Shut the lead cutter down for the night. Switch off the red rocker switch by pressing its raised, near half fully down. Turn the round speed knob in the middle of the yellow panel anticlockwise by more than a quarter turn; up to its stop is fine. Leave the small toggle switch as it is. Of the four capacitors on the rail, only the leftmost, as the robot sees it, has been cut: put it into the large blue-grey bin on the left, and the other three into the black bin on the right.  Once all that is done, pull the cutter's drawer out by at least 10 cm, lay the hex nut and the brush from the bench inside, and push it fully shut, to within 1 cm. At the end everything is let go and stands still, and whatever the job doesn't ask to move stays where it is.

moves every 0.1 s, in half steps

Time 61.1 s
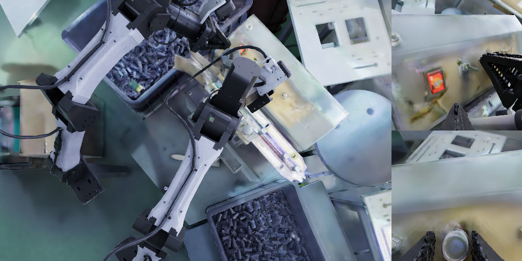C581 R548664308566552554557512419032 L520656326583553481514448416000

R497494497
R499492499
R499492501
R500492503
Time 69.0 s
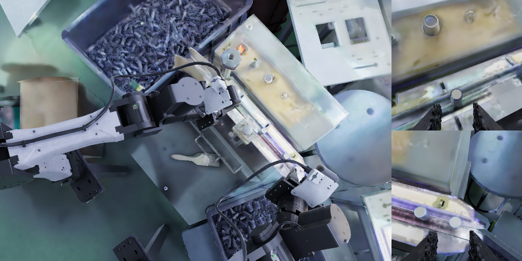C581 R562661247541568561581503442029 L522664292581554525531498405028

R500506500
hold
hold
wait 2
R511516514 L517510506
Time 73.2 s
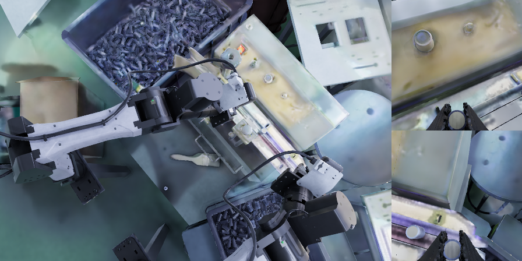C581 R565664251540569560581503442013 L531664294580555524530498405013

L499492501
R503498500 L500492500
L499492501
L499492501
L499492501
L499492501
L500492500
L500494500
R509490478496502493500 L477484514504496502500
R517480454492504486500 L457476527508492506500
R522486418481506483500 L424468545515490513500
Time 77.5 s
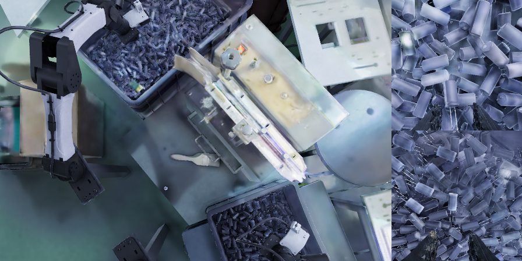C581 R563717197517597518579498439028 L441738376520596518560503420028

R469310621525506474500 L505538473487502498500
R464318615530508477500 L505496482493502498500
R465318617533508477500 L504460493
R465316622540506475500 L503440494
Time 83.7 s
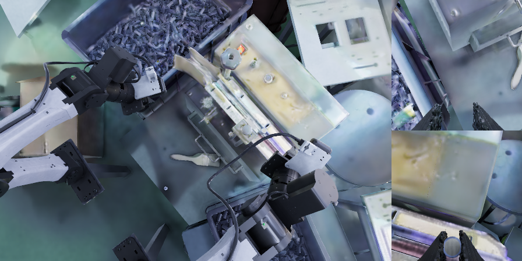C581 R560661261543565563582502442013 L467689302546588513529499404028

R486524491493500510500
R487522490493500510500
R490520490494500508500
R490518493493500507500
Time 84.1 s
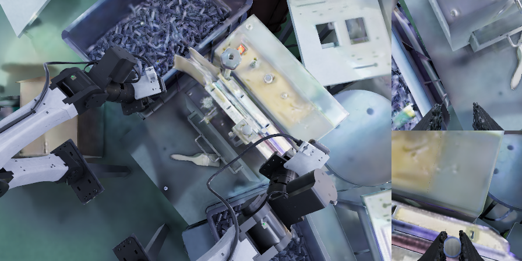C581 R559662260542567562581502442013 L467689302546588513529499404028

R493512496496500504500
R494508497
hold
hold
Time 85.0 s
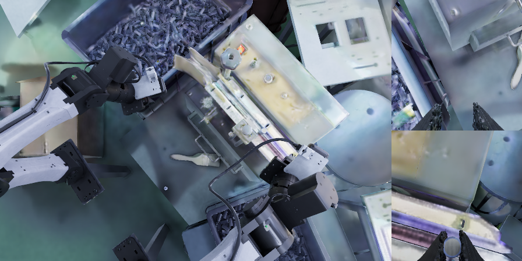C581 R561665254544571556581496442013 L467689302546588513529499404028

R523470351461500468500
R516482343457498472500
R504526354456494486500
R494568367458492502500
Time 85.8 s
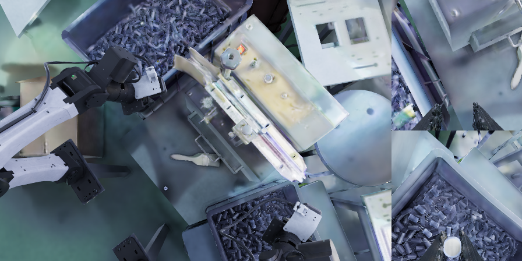C581 R564685213540587527582478448013 L468689302546588513529499404028

R476632409481490532500
R472644413485490536500
R471644417489490535500
R473636420494492534500
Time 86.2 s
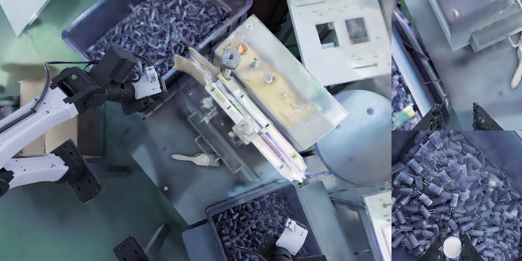C581 R559707197521596518586490449013 L468689302546588513529499404028

R477624427499492528500
R483618436502492523500
R488602459505492514500
R493590479506492506500
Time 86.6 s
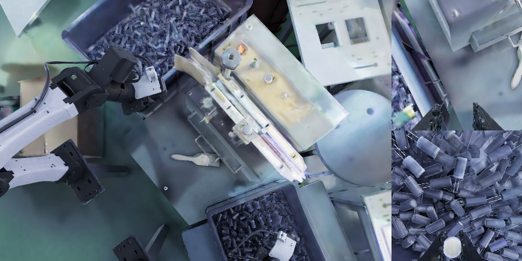C581 R556724186508599515586501449013 L468689302546588513529499404028

R500574500508492500500
R504566507509494497500
R505544509509496497500
R504524507509496497500
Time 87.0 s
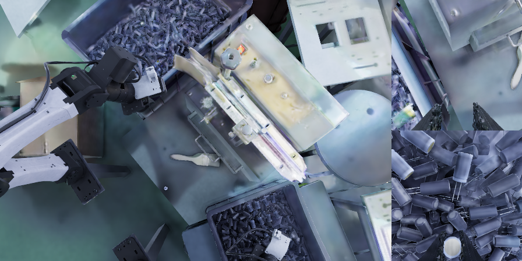C581 R556735185507599515587501451013 L467689302546588513529499404028

R501508507509496497500
R498506507507496499500
R494506506507498502516
R494506506507498502516
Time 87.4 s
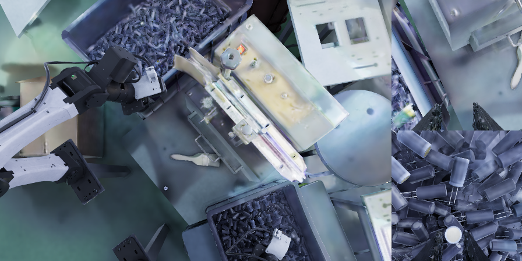C581 R557735185509598516587500451019 L467689302546588513529499404028

R493504504506498503509
R494504503
R496504501
R497504500
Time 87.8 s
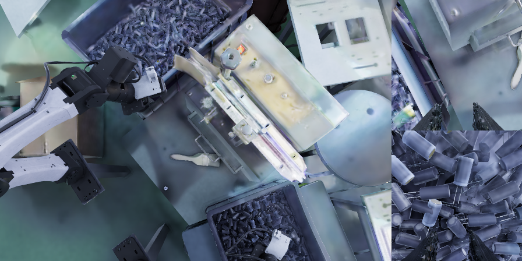C581 R556736186508598519588502452028 L467689302546588513529499404028

R497504500
hold
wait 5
R499474499
R499448499
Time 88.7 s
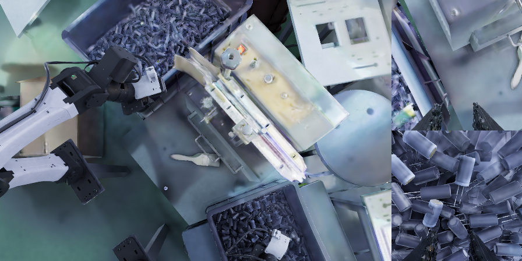C581 R556736186508598519588502452028 L467689302546588513529499404028

R502414520503496500500
R510382540509490497500
R520352575516482493500
R516336604523474492500
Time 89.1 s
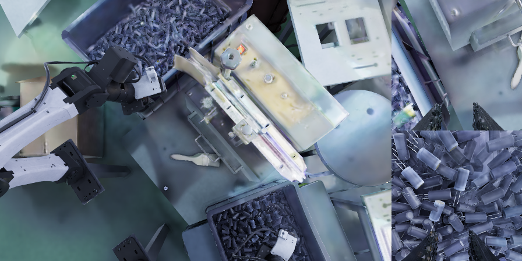C581 R558728188506598521588505453028 L467689302546588513529499404028

R506330625530472494500
R493330626538474497500
R488338611538476497500
R487346602537474495500
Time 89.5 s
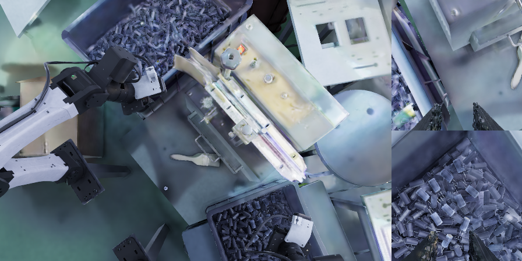C581 R563708206507593536594506466028 L467689302546588513529499404028

R488372592519466488500
R488398586503456483500
R489398575498452472500
R493390565495450463500
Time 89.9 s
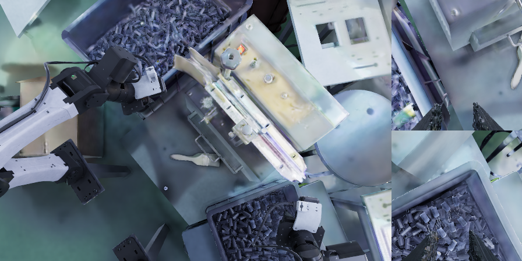C581 R566688221511589545599495487028 L467689302546588513529499404028

R486376558506456463500
R482358562519460462500
R459374590536464482500
R437388619550464500500
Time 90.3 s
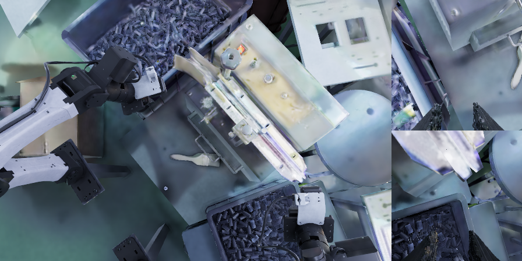C581 R566672231515582555598480503028 L467689302546588513529499404028

R416414650558464520500
R407444666560466537500
R412472662556470549500
R419480652550472555500
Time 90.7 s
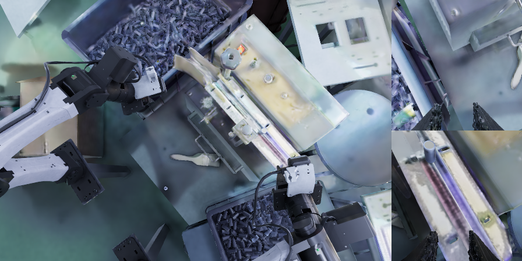C581 R554668255492566575598492517028 L467689302546588513529499404028

R437476619539480540500
R451474591531486526500
R468468556521492513500
R484470535517496506500
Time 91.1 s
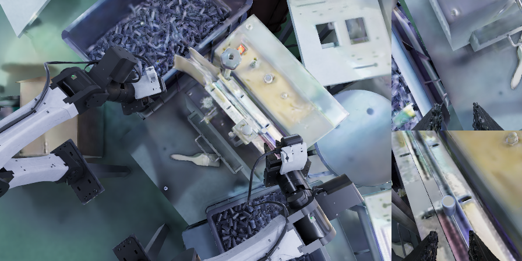C581 R548668267478555580597504523028 L467689302546588513529499404028

R491476520511498503500
R494480517510498502500
R493482515508498500500
R494484514508498500500
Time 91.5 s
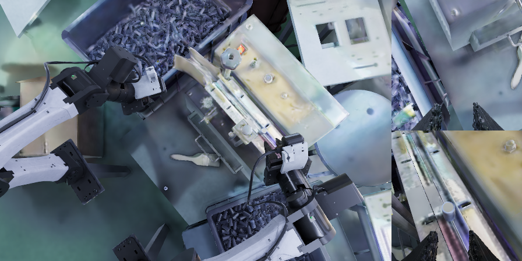C581 R548667268478553582597504524028 L467689302546588513529499404028

R493486513506498500500
R493488510
R494490506
R497492503
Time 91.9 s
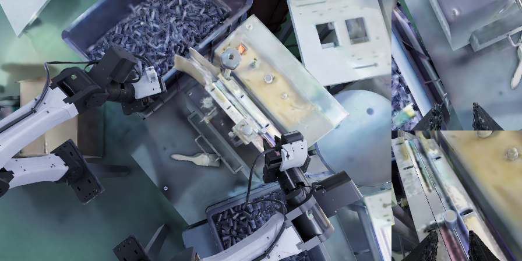C581 R547666269477551583597505525028 L467689302546588513529499404028

R500492500
R501494499
R501494499
R501494499
R501494499
R501494499
R501494499
R501494499
R501496499
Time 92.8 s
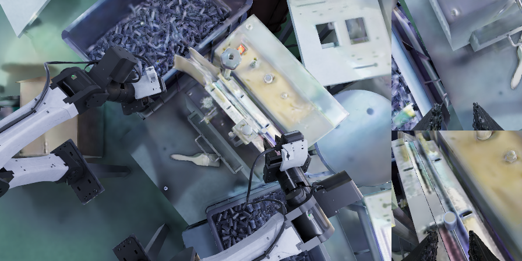C581 R547665270477551583597504525028 L467689302546588513529499404028

hold
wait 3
R493510513500498500500
R487520529499496501500
R482528536500494500500
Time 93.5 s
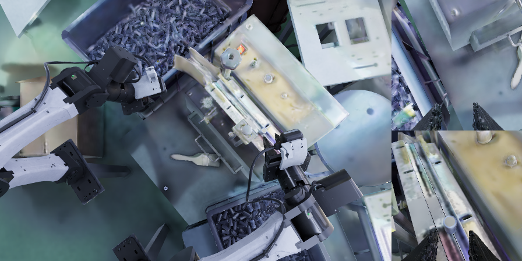C581 R547665270477551583597503525028 L467689302546588513529499404028

R482536539499494501500
R492546530
R500544520
R504542513
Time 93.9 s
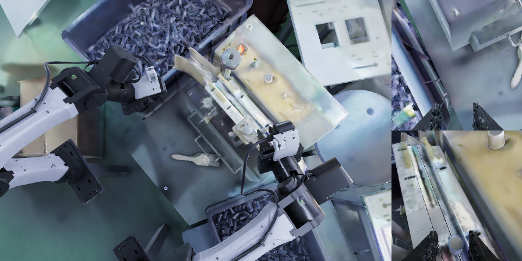C581 R544668275474550583596502529028 L467689302546588513529499404028

R504534507
R503524506
R501522504
R498522504496500504495
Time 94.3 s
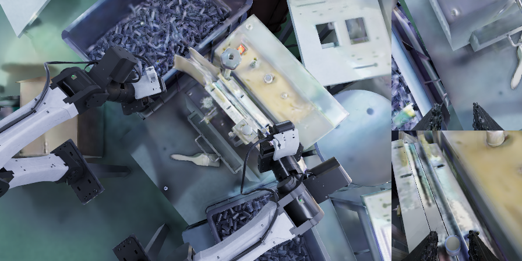C581 R544669276475550583596502529028 L467689302546588513529499404028

R498522504496500504495
R500522503496500504495
R500522503496500504495
R501520501497500503495
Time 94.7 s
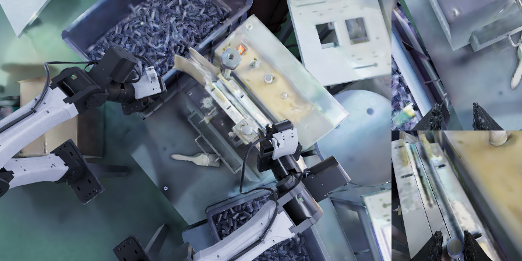C581 R544670276474550582596503529019 L467689302546588513529499404028

R504518502497500503495
R503512500499500501495
R503504500500500500495
R501496499501500499495
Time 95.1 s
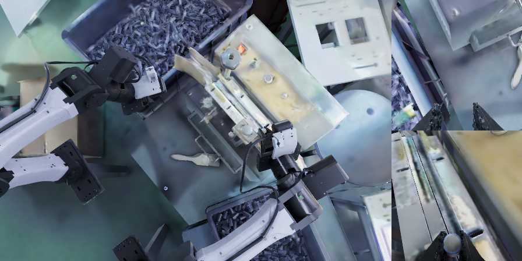C581 R544672276473551582596505529013 L467689302546588513529499404028

R501494499501500499495
R500494500501500499495
R500494500501500499495
R503478497501504499509
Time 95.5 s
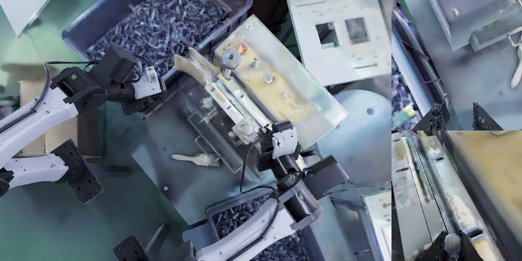C581 R544672276473551582596504529012 L467689302546588513529499404028

R506460494500508500500
R507444490501514499500
R510428487500518497500
R507434487502514496500
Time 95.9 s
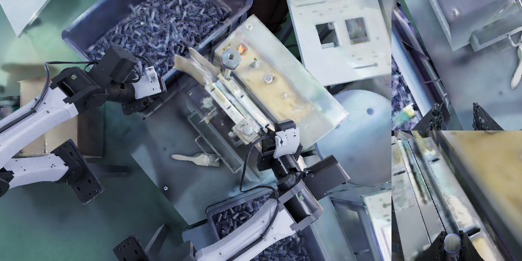C581 R544672276474551582597509525013 L467689302546588513529499404028

R506432489504510490500
R504434490506506486500
R503434492506504486500
R503434492507504485500
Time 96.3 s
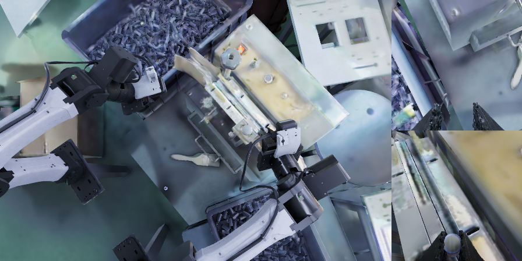C581 R545672276476553581597511522013 L467689302546588513529499404028

R500434492507504485500
R500436492510502487500
R502438493510502487500
R500442494511500492500
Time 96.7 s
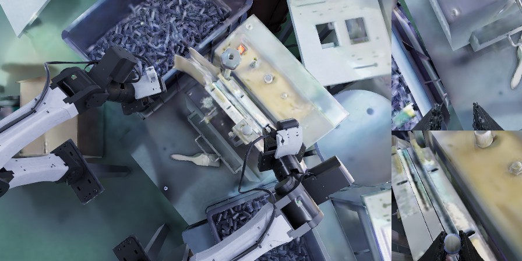C581 R545663275481552583598503521013 L467689302546588513529499404028

R500480497
R503530503497498508500
R504556504493500513500
R504556504493500513500
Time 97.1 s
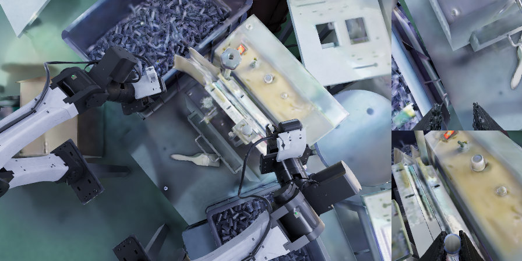C581 R544657275483550585598499521013 L467689302546588513529499404028

R504552504493500513500
R506536506496500507500
R504522504
R500510503
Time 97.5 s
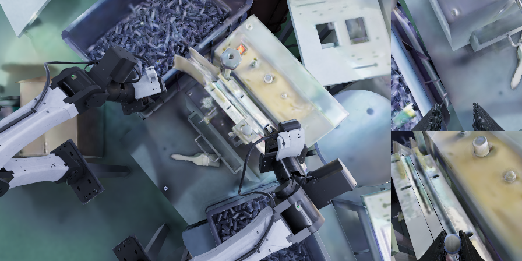C581 R545663275480551584598504521013 L467689302546588513529499404028

hold
hold
hold
hold
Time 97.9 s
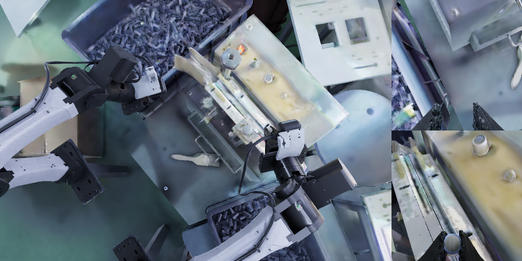C581 R545663275481551584598504520013 L467689302546588513529499404028

hold
R513490479496504490500 L509520480499506501510
R528482460491508479500 L519540462497510506510
R551472426484514463500 L534576431493518513505
R566462398478520449500 L543610412493520518500
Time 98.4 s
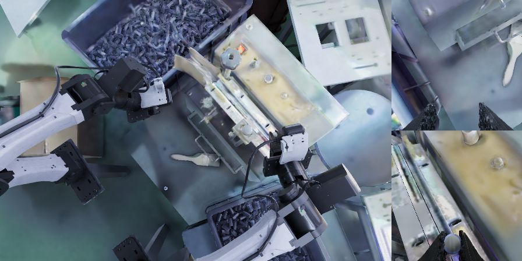C581 R550665271487555583599498517013 L472694294543590507520498402037

R578452367469522436500 L547628402494522520500
R577442349460522430500 L549628401500522517500
R568464337452520435500 L551622406505520511500
R564494333443518446500 L554618406507518507500
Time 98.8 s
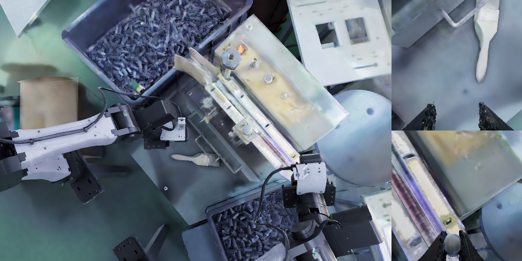C581 R565661251514567573596472507013 L479715275531595496502496400037

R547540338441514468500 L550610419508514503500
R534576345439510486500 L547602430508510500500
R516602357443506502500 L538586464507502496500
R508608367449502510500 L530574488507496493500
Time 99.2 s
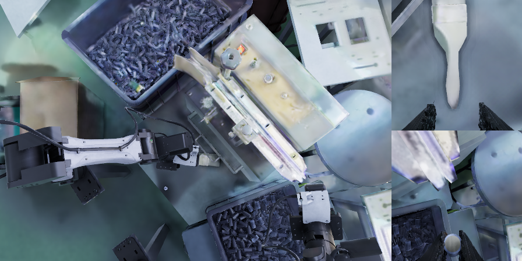C581 R572671231523579556594467507013 L485729262527596495491497400037

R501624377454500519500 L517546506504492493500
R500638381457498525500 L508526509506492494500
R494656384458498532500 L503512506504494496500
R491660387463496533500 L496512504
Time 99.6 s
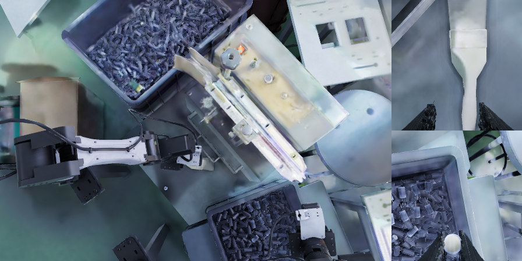C581 R575690215517589542597477510013 L488733263530595497493499400037

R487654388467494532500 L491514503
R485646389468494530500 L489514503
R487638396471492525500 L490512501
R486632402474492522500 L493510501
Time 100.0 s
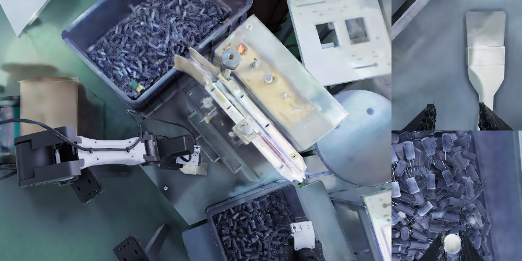C581 R574717198501595530599496511013 L487734263530595498495500400037

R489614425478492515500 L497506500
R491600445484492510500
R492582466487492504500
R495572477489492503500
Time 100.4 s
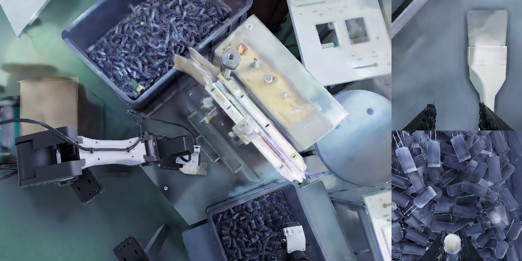C581 R573731192496596526599501511013 L487735263530595499495500400037

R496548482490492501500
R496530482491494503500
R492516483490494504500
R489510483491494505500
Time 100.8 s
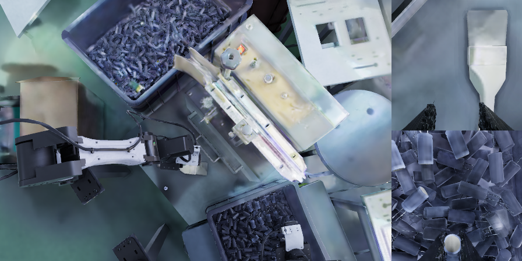C581 R574735192497597526599499512013 L487735263530595498495500400037

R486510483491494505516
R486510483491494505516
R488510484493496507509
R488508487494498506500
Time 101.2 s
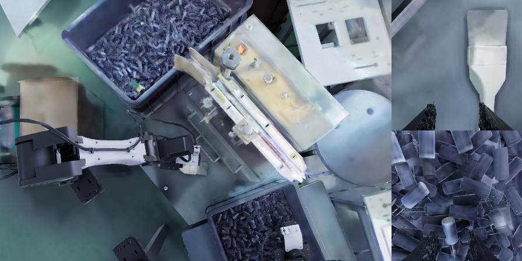C581 R574736191497597524599500514028 L487735263530595498495500400037

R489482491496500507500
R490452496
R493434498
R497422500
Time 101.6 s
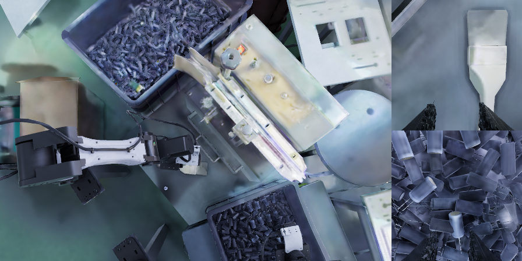C581 R573735190494597522599503515028 L487735263530595498495500400037

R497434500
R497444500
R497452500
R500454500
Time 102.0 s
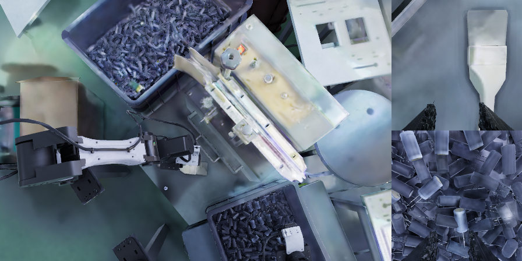C581 R572733189491597521599506515028 L487735263530595498495500400037

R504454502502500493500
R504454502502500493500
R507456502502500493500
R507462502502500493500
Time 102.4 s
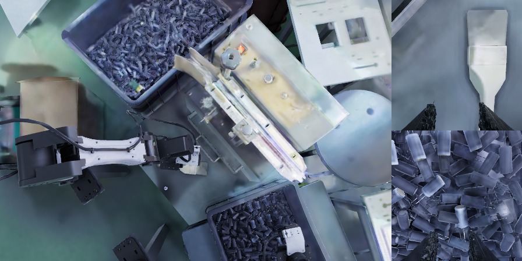C581 R572729189493597521599504515028 L487735263530595498495500400037

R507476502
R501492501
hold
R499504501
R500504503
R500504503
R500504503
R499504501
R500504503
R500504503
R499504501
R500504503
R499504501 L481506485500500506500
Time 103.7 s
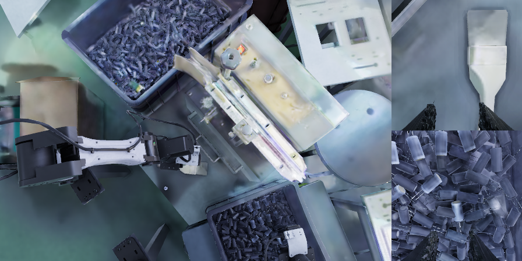C581 R573727189494598521599502515028 L487735263530595498495500400037

R499504501 L464512471500498511500
R499504501 L446518458500496517500
L442516456501492518500
L460524472503490514500
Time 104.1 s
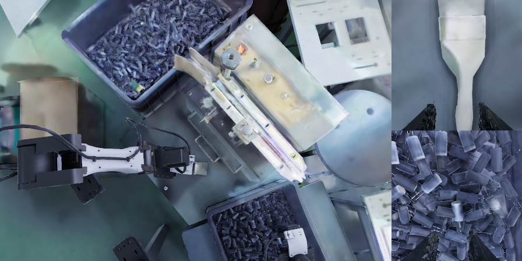C581 R573727189494598521599502515028 L479739255522598497493499400037

L478532485503490509500
R499504501 L494534500503490503500
L498540504503492503500
L511530506503494497500
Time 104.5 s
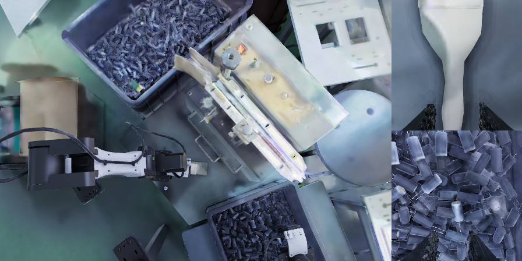C581 R573727189494597522599502515028 L475745254515599498496499400037

L520520506503496492500
L521516505503496492500
L518516505503496492500
L515512505502496493500
